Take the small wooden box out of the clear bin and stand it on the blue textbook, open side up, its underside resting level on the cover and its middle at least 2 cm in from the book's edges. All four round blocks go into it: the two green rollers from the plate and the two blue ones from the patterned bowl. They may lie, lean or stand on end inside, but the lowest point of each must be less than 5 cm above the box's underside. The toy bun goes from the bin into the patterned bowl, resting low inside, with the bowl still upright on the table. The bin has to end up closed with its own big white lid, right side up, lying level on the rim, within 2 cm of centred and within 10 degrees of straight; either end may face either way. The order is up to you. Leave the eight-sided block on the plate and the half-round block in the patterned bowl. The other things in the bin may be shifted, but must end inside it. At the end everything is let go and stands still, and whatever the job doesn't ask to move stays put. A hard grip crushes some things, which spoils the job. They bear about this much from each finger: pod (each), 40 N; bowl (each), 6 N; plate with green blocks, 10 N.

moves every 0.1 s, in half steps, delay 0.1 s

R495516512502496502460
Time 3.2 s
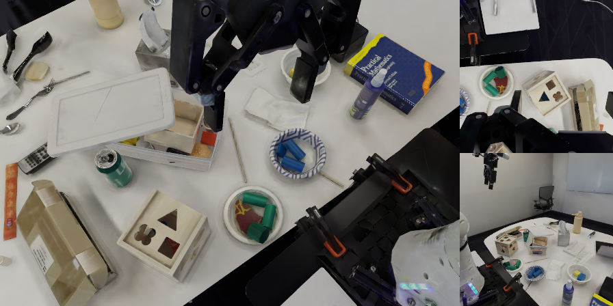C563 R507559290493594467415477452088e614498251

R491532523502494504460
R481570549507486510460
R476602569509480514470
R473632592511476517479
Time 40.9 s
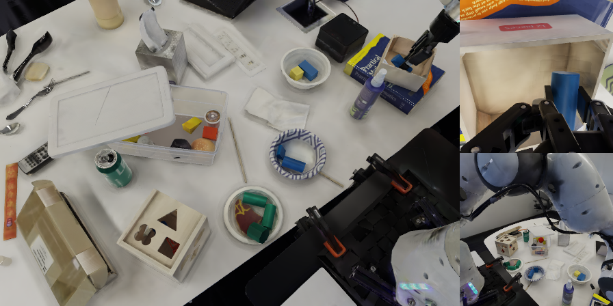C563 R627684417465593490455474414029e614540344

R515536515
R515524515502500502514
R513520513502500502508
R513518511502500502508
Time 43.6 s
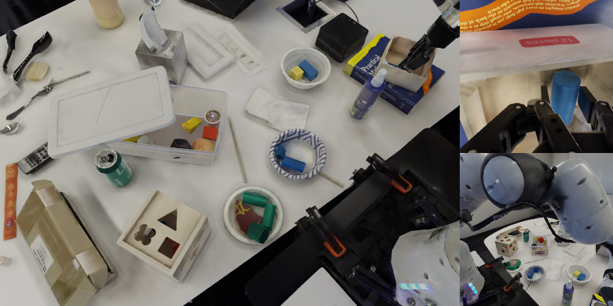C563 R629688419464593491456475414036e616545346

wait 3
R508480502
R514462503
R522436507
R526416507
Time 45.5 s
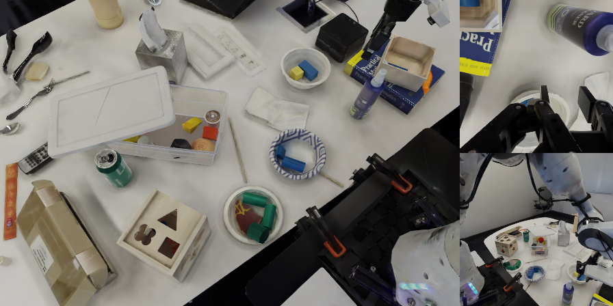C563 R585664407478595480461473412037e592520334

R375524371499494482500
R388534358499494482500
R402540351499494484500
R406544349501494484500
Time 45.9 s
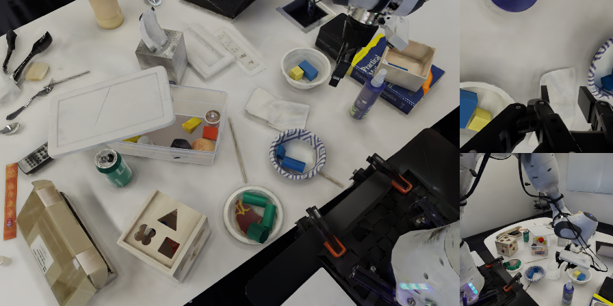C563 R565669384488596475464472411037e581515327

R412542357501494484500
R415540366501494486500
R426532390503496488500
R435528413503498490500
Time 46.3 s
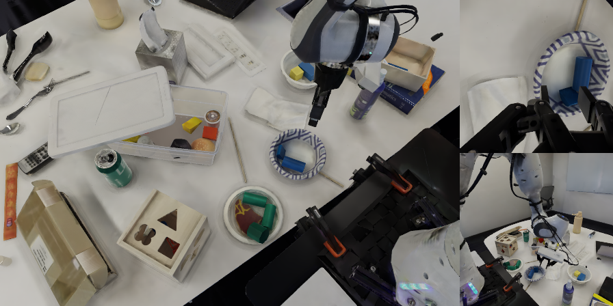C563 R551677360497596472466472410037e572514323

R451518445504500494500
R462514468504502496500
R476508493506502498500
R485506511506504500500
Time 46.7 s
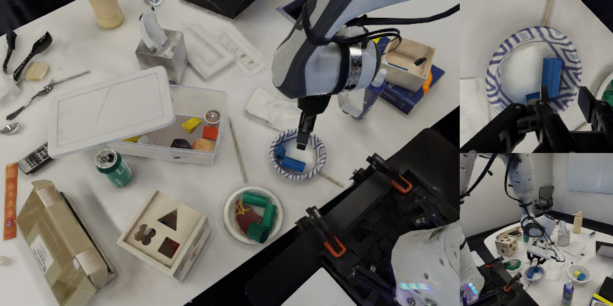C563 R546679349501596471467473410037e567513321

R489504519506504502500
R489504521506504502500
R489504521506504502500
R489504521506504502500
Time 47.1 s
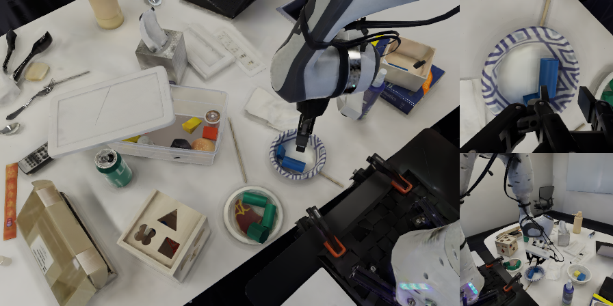C563 R546679349501596472467474409037e567513320

R489504517
R491504513
R494504508
R496504506
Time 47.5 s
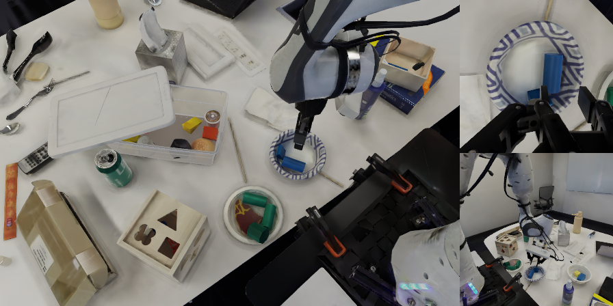C563 R545679351500597474466476409037e567513320

R498504506
R498504504
R498504502
R498504500
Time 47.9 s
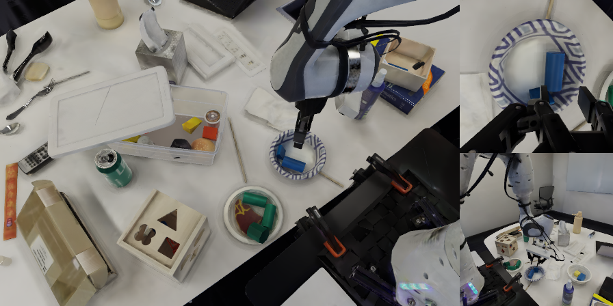C563 R545679352500597474465476409037e567514321

hold
hold
hold
hold
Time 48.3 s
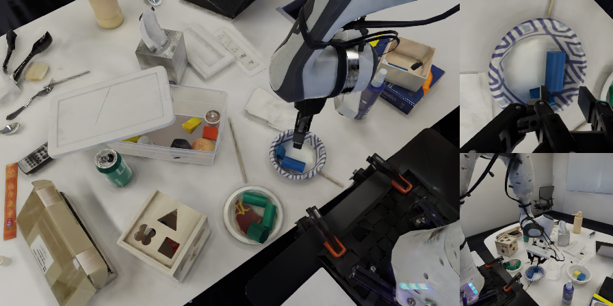C563 R545680352500597474465475409037e567514322

hold
R504520494500504504500
R505544490503508510500
R505572484505508512500
R509594475505508512500
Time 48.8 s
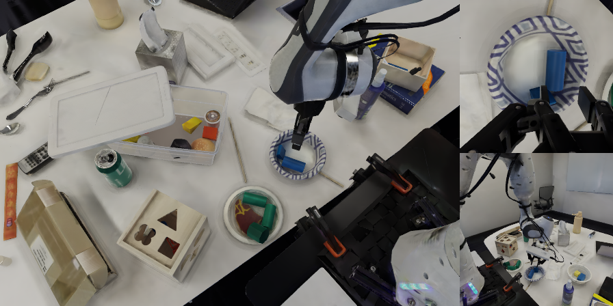C563 R544683351496597475463475410037e568518325

R509594473502504506500
R505584476
R497564486
R494548494
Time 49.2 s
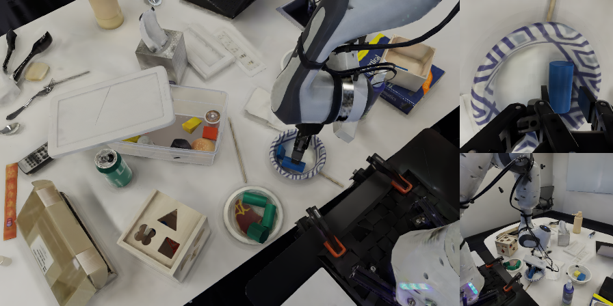C563 R545696347494597475462475411037e568526334

R496536498
R498532500
R502522502
R504514502
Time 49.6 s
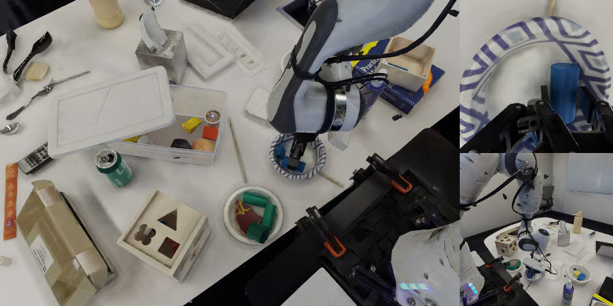C563 R544701346494597475462475411037e567531337

R504506502
R504502502
R504502502
R504502502
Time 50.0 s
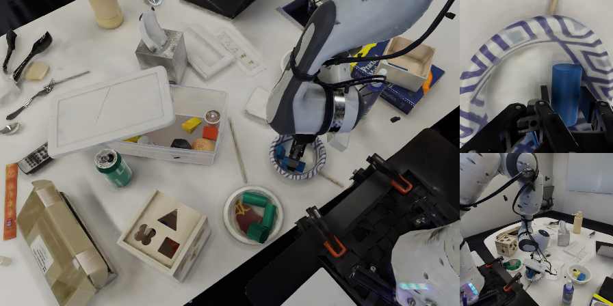C563 R544701346494597475462475411037e567532337

R504502502
R504502502
R504502500
R504502500
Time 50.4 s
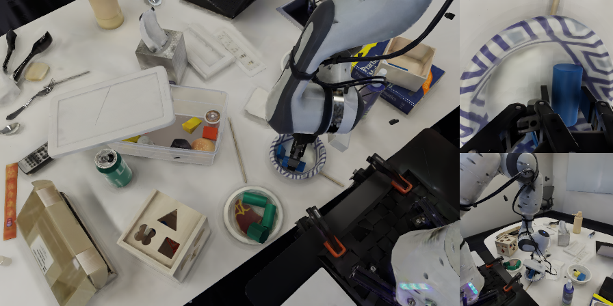C563 R544701347493597476463475411037e567532337

hold
hold
hold
R502500498500500500463
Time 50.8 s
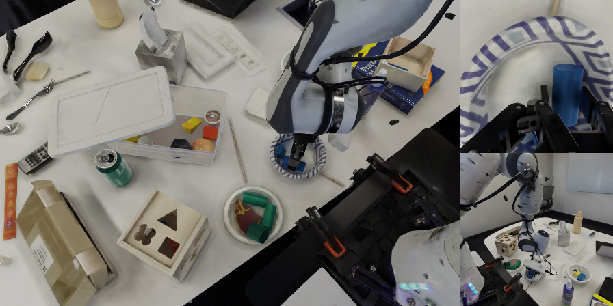C563 R544701347493597476463475411037e567532337

R502500498500500500463
R502500498500500500466
R500500496498500500472
R500500496498500500472
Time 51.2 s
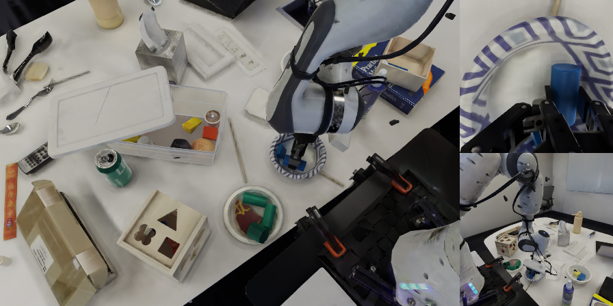C563 R544701347493597476463476411028e567532337

R502500496498500500472
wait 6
R502480498
R502462500
R506432506
R511404511
R530378530504500498490
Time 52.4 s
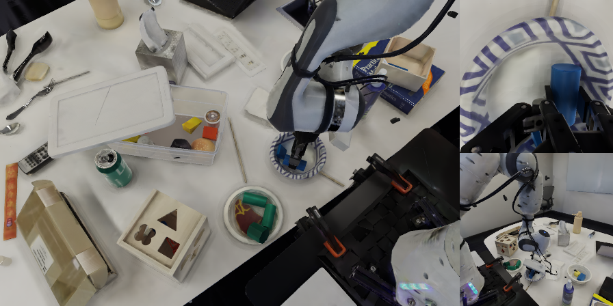C563 R544699347493597475462474411028e569529335

R549362545508500498490
R564366567510500495490
R570374580512500493490
R570400610514500491490
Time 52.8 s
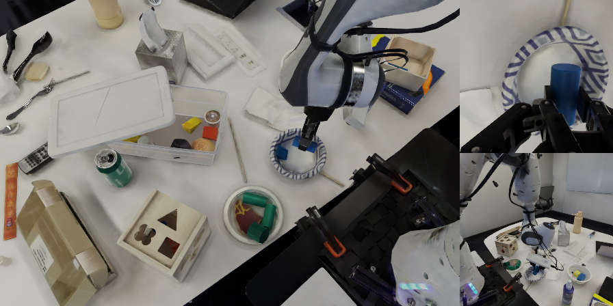C563 R552684358493598480461478410028e573518328

R567424633518500491490
R563444659519502489490
R558458679519504489490
R564466689519504489490
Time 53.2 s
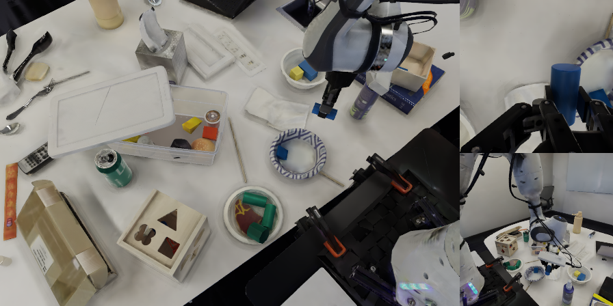C563 R565675379496599490460489409028e577514326

R571474692521504489490
R592480681521504487490
R611484670519504487490
R634486647519504487490
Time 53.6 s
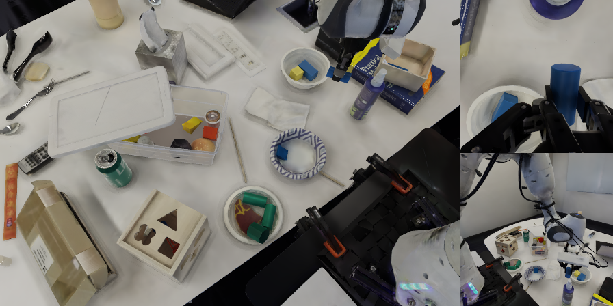C563 R578671405501600501457502410028e580518330

R649486630519502489490
R662486605519502489490
R669486591520500491490
R664484577520500491490
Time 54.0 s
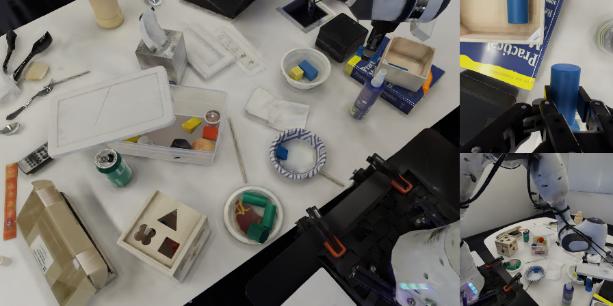C563 R604670420505599509454511412028e588523336

R658484570520498491490
R629486561518498493490
R605490556516498493490
R571512550512496495490
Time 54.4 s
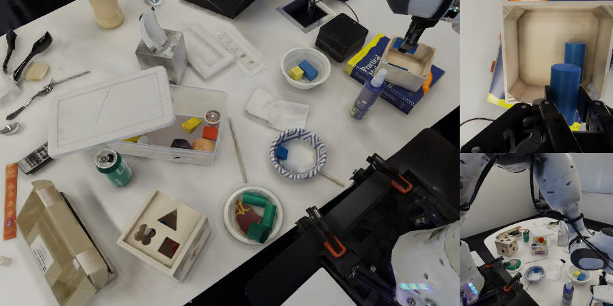C563 R629670426509598516453519414028e599526339

R544532544510496495490
R518556539508496496490
R502574534508496498490
R494574532506496498490
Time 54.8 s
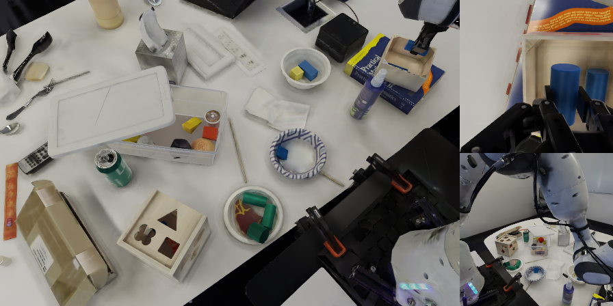C563 R635678427510598518453521414028e604532342

R492566530506496498490
R496548532506496498490
R496534532506496498490
R496514532506496498490
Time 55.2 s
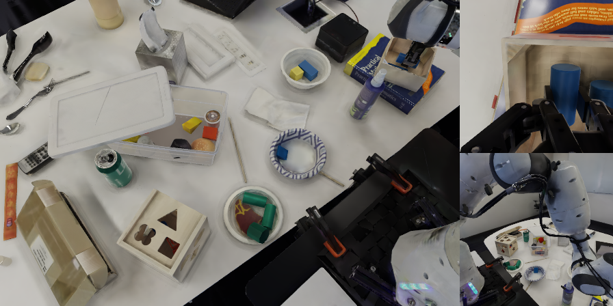C563 R635689427510598518454521414028e605540346

R496498532506498498490
R496490528506498498514
R495490524504498498509
R493490522504498498509
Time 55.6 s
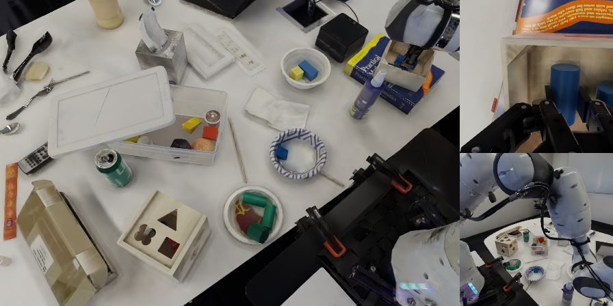C563 R635690428510598519454521414034e605542347

R493490522
R493490520
R495492514
R496496506
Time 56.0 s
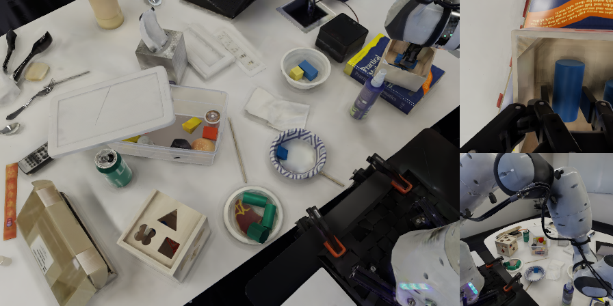C563 R635689431511597520455523413037e605543347

hold
hold
hold
hold
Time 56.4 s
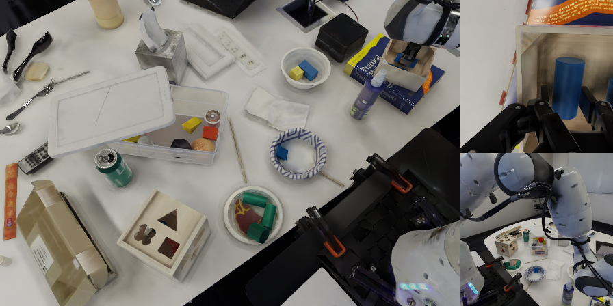C563 R634689432511597521455523414037e605543347

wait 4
R500480494
R497460488
R493432482
R489408475
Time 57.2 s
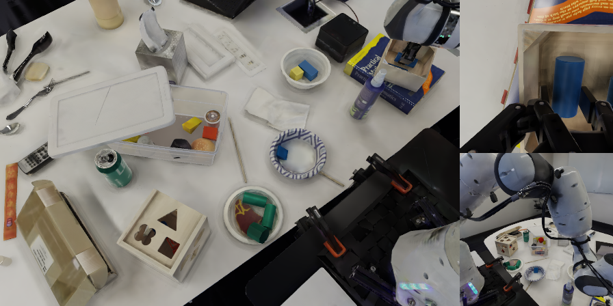C563 R634687432511597521455524414037e604540346

R486390471
R484380467
R462398456492498502500
R441418447490498503500
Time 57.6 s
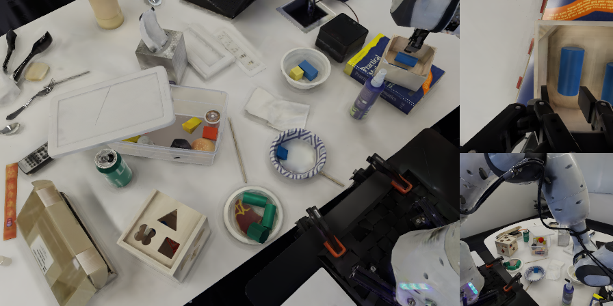C563 R633673433512596523456526414037e601532342

R400436431486496503500
R369446419484494501500
R341446406482492501500
R326442399480492501500
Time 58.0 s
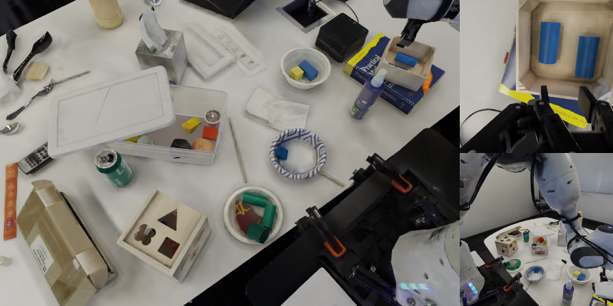C563 R617666427512597519458522412037e592523336

R324442387480492499500
R329444379480492499500
R340454364478492499500
R350466354478492499500
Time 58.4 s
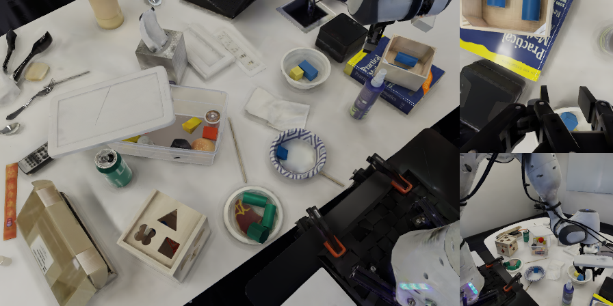C563 R588661413512599511463515408037e580515327

R365478343478492499500
R375488337478492499500
R385498330480490497500
R388502326480490497500
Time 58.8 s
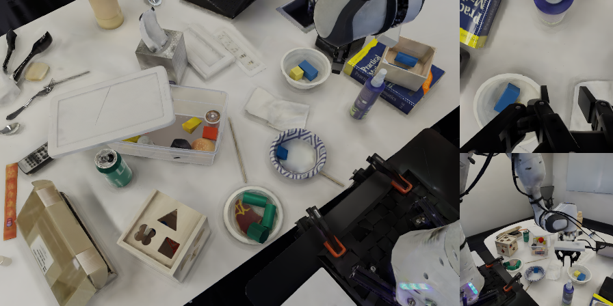C563 R566662392513599503468507406037e572510318

R386506324480490499500
R386508326480490499500
R389510330480492499500
R389514334480492499500
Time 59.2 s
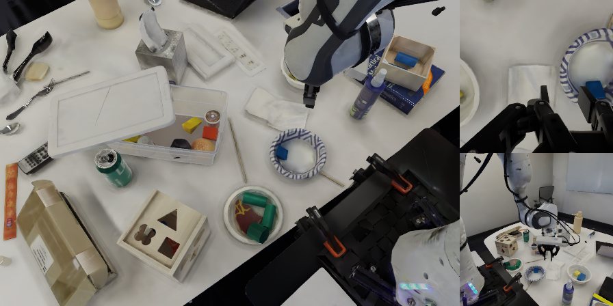C563 R547666368515599495473499404037e566508311

R389522336482494499500
R389528338484494499500
R396538347486496499500
R402546359486498499500
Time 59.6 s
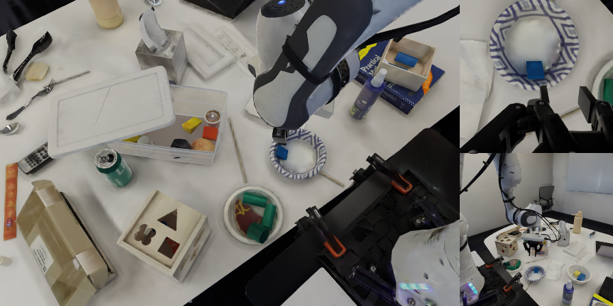C563 R529671344516598489478493403037e559509306

R418548382488500499500
R427546406492500500500
R443538437494502500500
R454530456
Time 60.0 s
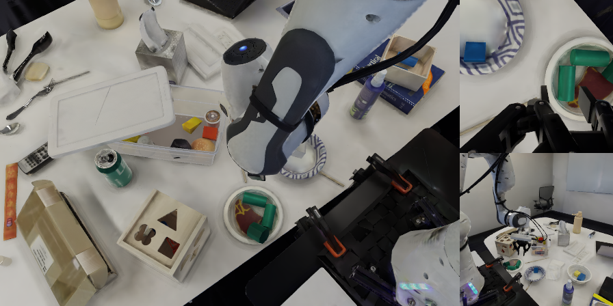C563 R518677326518597485479489403037e552512304

R467518478
R477508491
R484502497
R486498497
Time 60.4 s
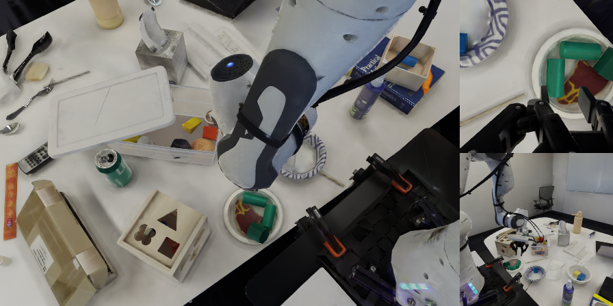C563 R516680324518597485479489403037e548514304

R488498497
R490498497
R492498494
R494498496
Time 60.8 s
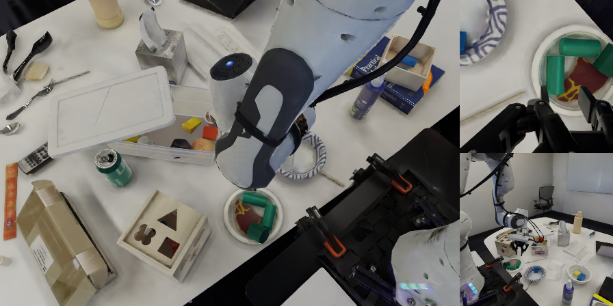C563 R515679324517597484477488403037e548514304

hold
hold
hold
hold
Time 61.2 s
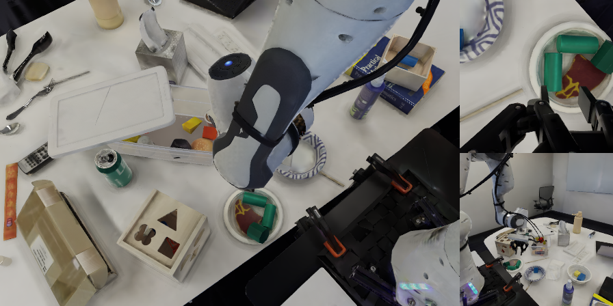C563 R514679324516597484478488403037e548514304

hold
hold
hold
hold
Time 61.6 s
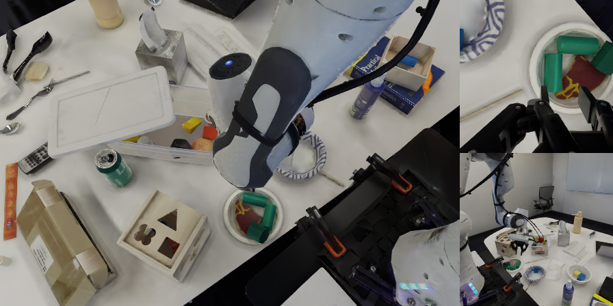C563 R514679324517597484478488403037e548514304

hold
hold
hold
R506522496500500504500
R514544493
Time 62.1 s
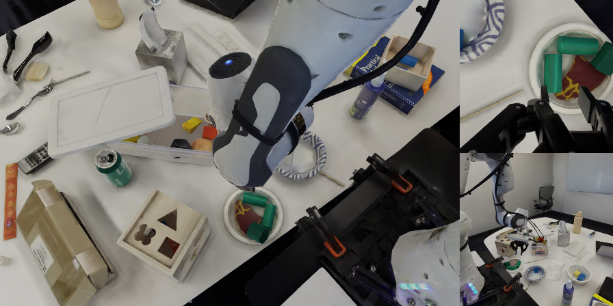C563 R514680323517597483478487403037e548515305

R518574491502500508500
R521596489502500508500
R519594487502500506500
R515586487
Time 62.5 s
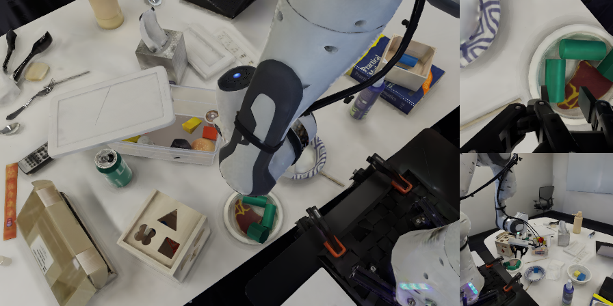C563 R518690322515597483478486403037e544521309

R504566494
R496550500
R494538502
R496532504
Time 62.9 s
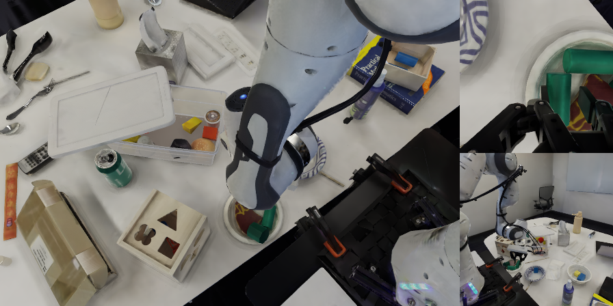C563 R519699320515597482478486403037e540528313

R496522504
R496514504
R496508504
R496504504
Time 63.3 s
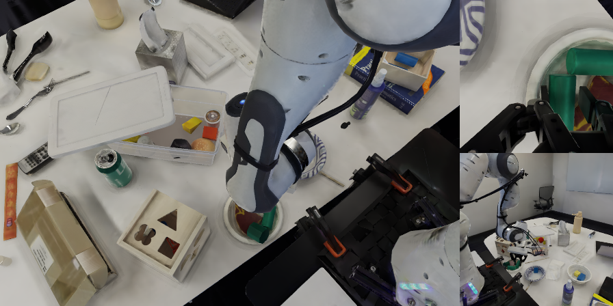C563 R519701320515597482478486403037e539531314

R498502504
hold
hold
R504500500
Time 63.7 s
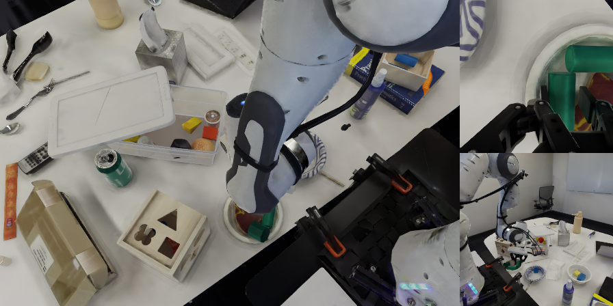C563 R518701320513598483478487403037e539531314

R504500500
R504500500
R504500500
R504500500
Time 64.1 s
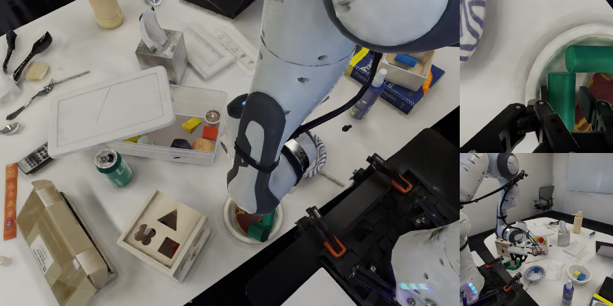C563 R518701320513598484479487403037e539531314

R504500500
R504500500
R504500500
R504500500
R504500500
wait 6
R500500502500500500463
R500500502500500500463
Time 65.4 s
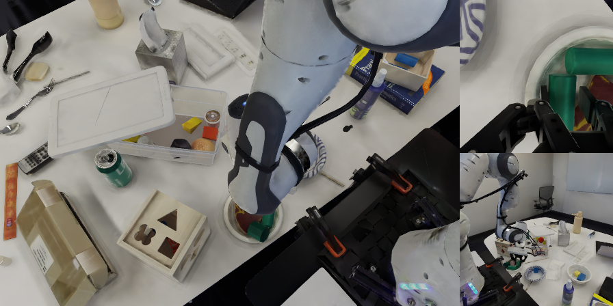C563 R519701320513598484478487403034e539531315

R498500500500500500466
R498498498500500500471
R498498498500500500471
R498498498500500500471
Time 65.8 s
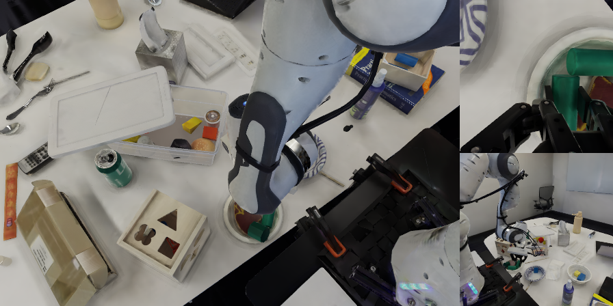C563 R519701320513598484478487403028e539530314

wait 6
R498478496
R496458494
R500430496
R506406494
R529392510500502500490
R550384527502504500490
